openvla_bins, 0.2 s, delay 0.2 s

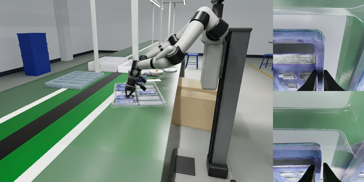R -59 -49 1556, -46 85 26, 8 33 -94, 8. L -62 38 1303, -26 92 31, 7 33 -94, 7. Camera 477, 0 -95 -32

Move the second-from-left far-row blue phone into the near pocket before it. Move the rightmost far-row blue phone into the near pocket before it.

128 119 124 127 129 128 0 127 118 124 128 128 129 0
